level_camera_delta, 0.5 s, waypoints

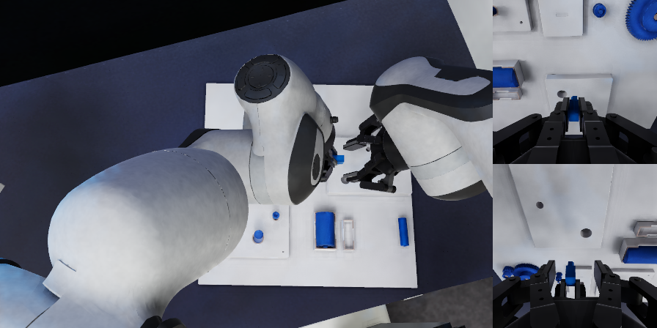R 182 899 268, -50 87 4, -4 3 -100, 44. L 140 895 275, 37 93 -1, 4 0 100, 11. Camera 990, 0 96 28, 100 0 0

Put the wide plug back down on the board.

R496504505499500501499 L500500500500500500489
